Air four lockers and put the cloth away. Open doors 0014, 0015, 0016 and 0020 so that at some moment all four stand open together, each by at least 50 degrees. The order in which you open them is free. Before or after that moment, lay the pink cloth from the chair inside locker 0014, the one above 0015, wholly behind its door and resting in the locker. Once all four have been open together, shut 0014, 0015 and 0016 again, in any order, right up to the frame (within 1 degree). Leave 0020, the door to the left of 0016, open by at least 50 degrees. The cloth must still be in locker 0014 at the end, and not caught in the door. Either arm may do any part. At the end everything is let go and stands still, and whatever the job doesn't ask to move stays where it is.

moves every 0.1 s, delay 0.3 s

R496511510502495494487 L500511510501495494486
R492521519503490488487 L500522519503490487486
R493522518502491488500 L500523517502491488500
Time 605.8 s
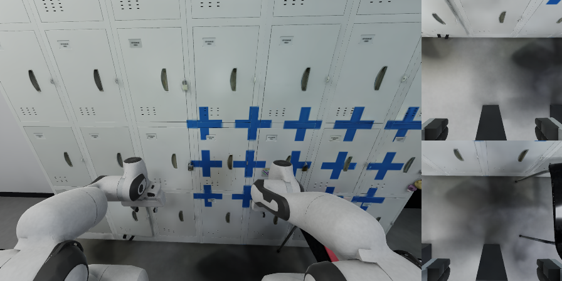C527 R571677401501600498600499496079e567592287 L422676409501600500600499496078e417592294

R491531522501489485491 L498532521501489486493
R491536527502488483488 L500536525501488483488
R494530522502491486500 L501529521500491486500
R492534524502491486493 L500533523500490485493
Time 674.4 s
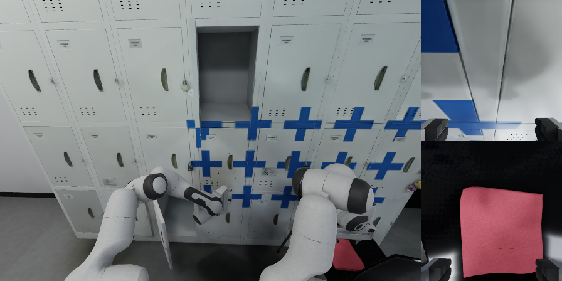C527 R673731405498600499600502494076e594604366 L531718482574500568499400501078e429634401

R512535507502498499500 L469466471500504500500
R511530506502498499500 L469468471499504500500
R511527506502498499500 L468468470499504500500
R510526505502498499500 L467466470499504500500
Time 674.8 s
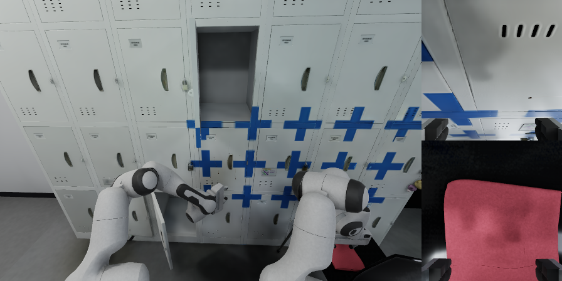C527 R673743406499600498600501495076e598611372 L524708476575500566500400500078e422622396

R509524505502499499500 L471471473499503500500
R509523505502499499500 L472473474
R509521505502499498500 L475477474
R509520505502498498500 L478480475499503500500
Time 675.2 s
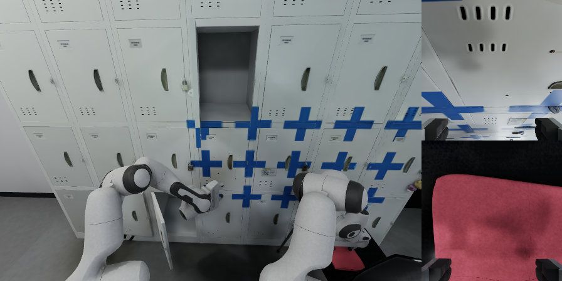C527 R674747406499600498600501495076e600614374 L517700472577499564500400499078e419613389

R509519504502498498500e511515507 L479482477499503500500
R509518504502498499500 L481485479
R509517504 L482487481
R509516503 L484489481
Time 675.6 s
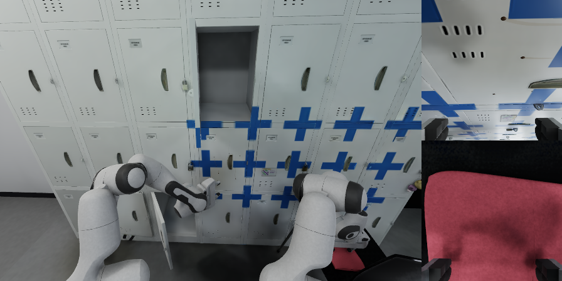C527 R674750407499600498600501495076e601616375 L512693469578500563500400499078e417606383

R509516503 L485490481
R509517503 L485490482
R509517503 L485490482
R509516503 L486492483
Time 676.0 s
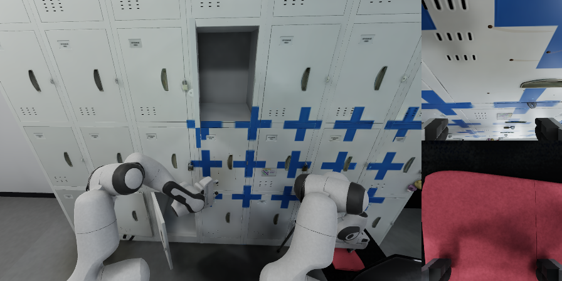C527 R674751407499600499600501494076e602616375 L509690468578500563500400499078e417603379

R509516503 L488494484
R509515503 L490495485
R508514503 L491496486
R507513502 L491497486
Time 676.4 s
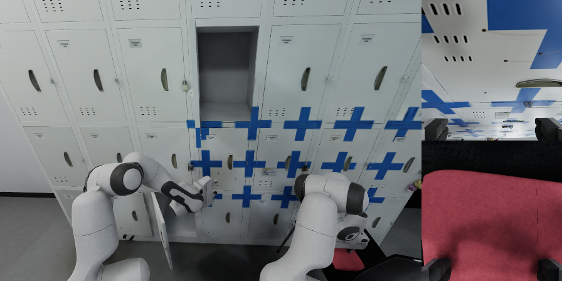C527 R674751407499600499600501495076e602616375 L508688467578500562500400499078e417601377

R506511502 L492497488
R505510502 L493497491
R505510501 L496497495
R505510501 L498498498
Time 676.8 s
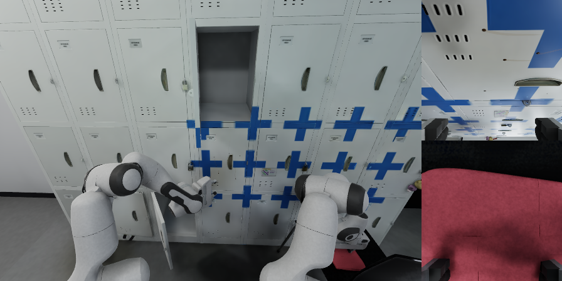C527 R675752407499600500600501496076e603617375 L507688465578500562499400500078e417600375

R505510501
R505510501 L500501503
R505510501 L501502503
R505510501 L501502503
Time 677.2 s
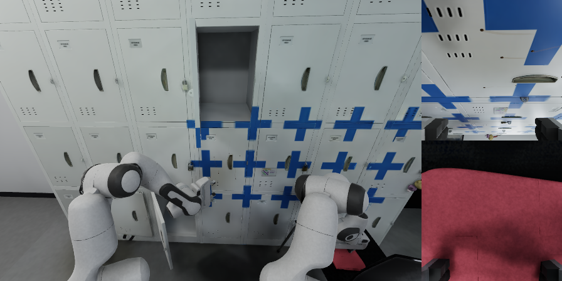C527 R675752407499600500600501496076e603618375 L505687462579500561500400500078e418598372

R505509501 L502502502
R505509501 L503502502
R504510501 L503502502
R504510501 L503502502
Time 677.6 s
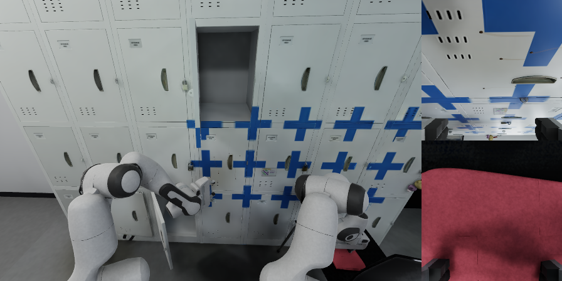C527 R675753407499600500600501496076e603618375 L505687463579500562500400500078e418597371

R504510501 L503502502
R504509501 L502502502
R504509501 L502502502
R504509501500500499460 L501502503
R504509501500500499460 L501501503
R500511501500500500460 L501501502
R493513501499500501460
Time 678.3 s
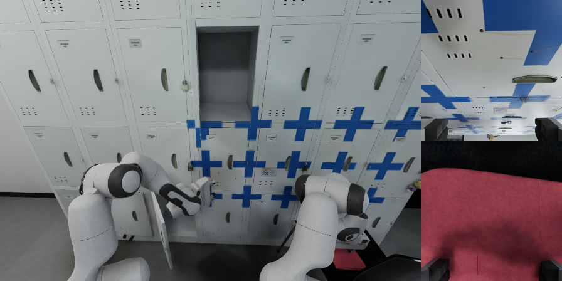C527 R676752407500600500600500496069e603618375 L505687462579500562500400500078e418598371

R492513501499500501473
R492512501499500502473
R492511501499500502473
R492511501
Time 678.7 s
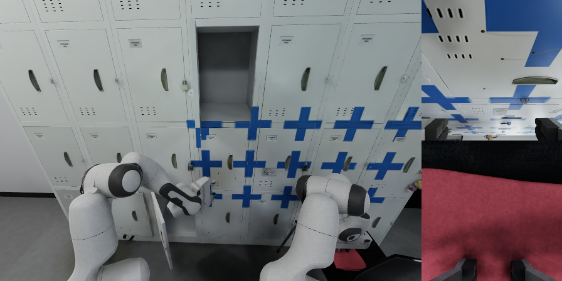C527 R678752407501600501600499496028e604618375 L505687463579500562499400501078e418598372

R492511501
R492511501
R492510501
R492510501
R492510501
R492510501
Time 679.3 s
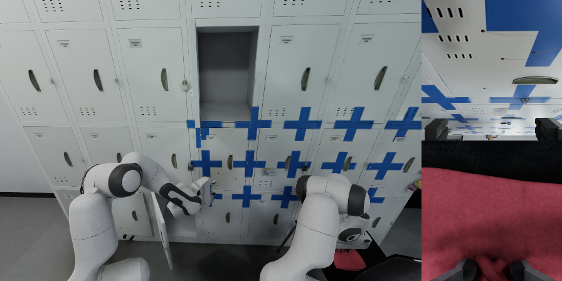C527 R678752408501600501600499497027e604618375 L505687463579500562500400500078e418598372

R492510501
R492510500
R492510500
R492510501
R492510501
R492510501
R492506500 L490489495500501500500
R492501500 L481478490500502500500
R492497500 L472468485
R492497500 L474470485
R492492500 L471467479499502500500
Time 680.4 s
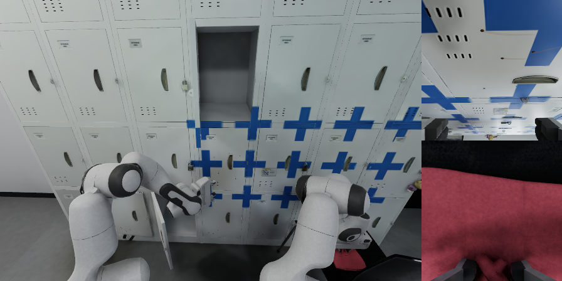C527 R678752408501600501600499497027e604618375 L505687463579500561500400500078e418598371

R492488500 L470466475
R492483500 L466463473499503500500
R492483500 L472471477
R492477500 L471471476
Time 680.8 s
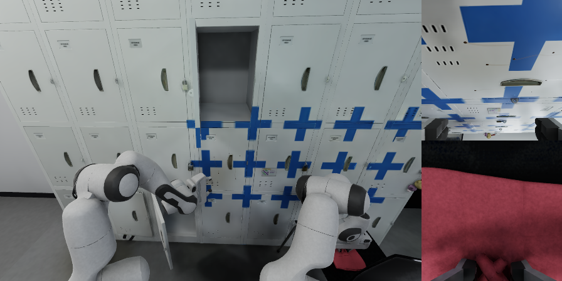C527 R678752408501600501600499497027e604618375 L499679462580500560500400499078e420593362

R492472500 L470470476499502500500
R492467499 L467466475
R491470498 L471474480
R490464496 L465466477499501500500
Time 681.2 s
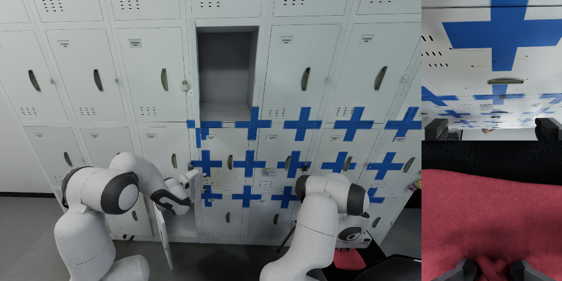C527 R678751408501600501600499497027e603618375 L492670458581500558501400499078e425588348

R488459495 L461458473498502499500
R484452495498502502490 L457446472498503499500
R480446496498502502490 L456437471
R473442498498502502490 L463430473
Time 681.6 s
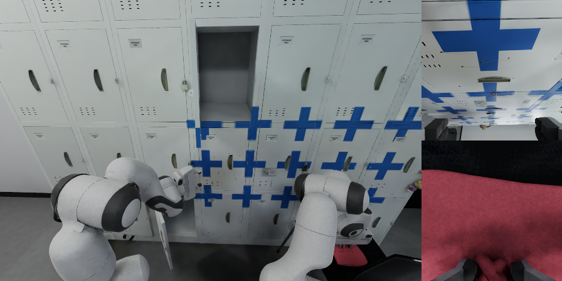C527 R679745409501600502600499498027e601614374 L485661454583500556501400499078e430586334

R468441500499502502490 L471428474499501500500
R465442500499503502490 L482427478
R463443500499503503490 L488427483
R469459496499503503490 L494449488
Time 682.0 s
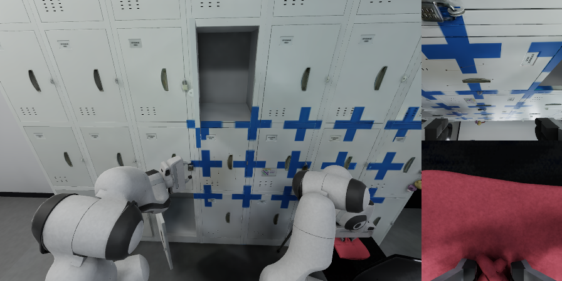C527 R679732411502600501600498499027e596608370 L473643450584500554501400499078e436587318

R475474492499502503490 L498471492
R481487488498502502490 L499491495
R485495486497502502490 L499501497
R487496487497503502490 L498502497
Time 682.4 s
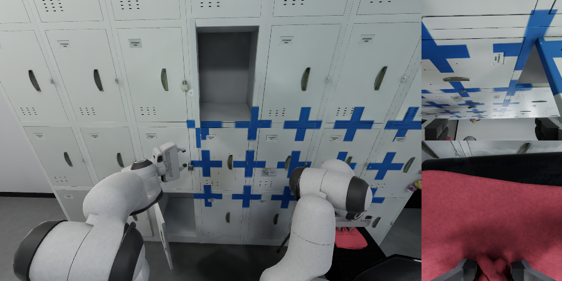C527 R673718415502600502600498498027e590601363 L469623446584500554501400498078e440591305

R487495489498503502490 L498502497
R488494492 L498502498
R491493495 L498501498
R494494497 L499501498
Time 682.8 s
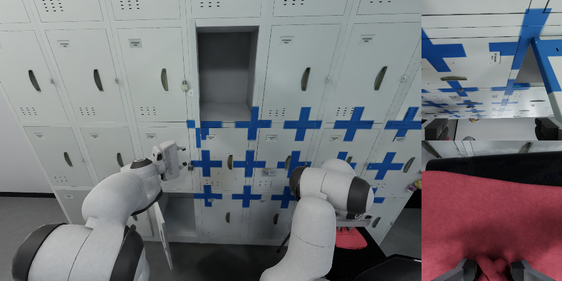C527 R671718413501600501600499498027e589599361 L469622446585500553501400499078e440591304

R498496499 L500500498
L500500498
R502502500
R502503501
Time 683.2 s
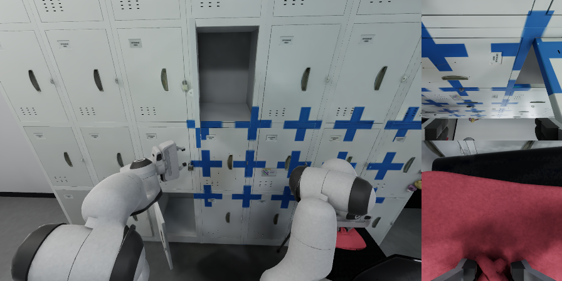C527 R669716412500600500600500496027e588597359 L469622446584500554500400500078e440591304

R502503501
R503503501
R503503501
R503503501
R503503501
R503503501
R503502501
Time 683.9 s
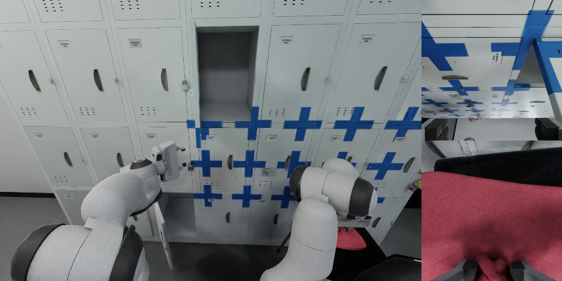C527 R668715412499600501600501496027e588597358 L469622446585500553500400500078e440591304

R503502502
R503501502
R503500502
R502500502
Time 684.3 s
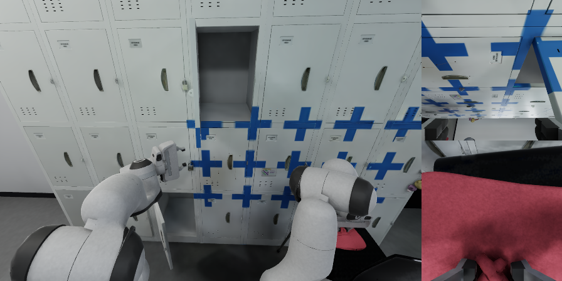C527 R668716411499600500600501496027e588597358 L469622445584500554500400500078e440591304

hold
hold
hold
hold
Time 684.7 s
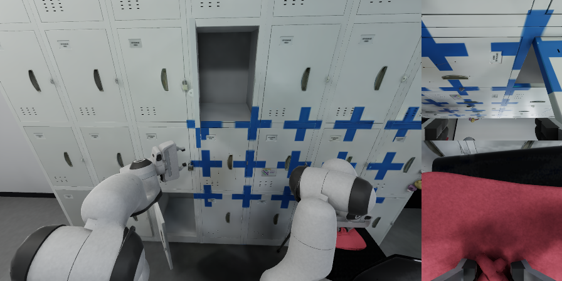C527 R669716412500600500600500496027e588597359 L469622445584500554500400500078e440591303

R486482506503499500490 L500477502
R471464512506498501490 L501454503
R457447517509497501490 L502433505
R445434518512497502490 L503422506
R452448507510498503490 L503443505
R450448501510498505490 L503446506
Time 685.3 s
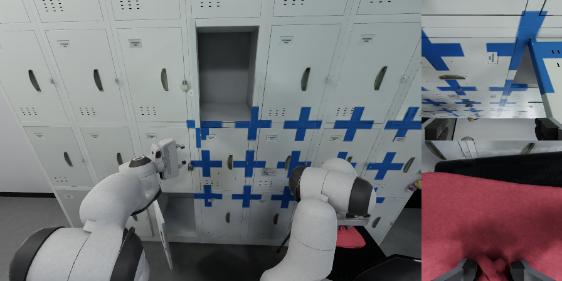C527 R668713415501600501600499497027e587596357 L469616446584500554500400501078e441592303

R449449499509498505490 L503446507
R445445503510497504490 L502436509
R440440508511497504490 L502428510
R442445507510496504490 L501447510
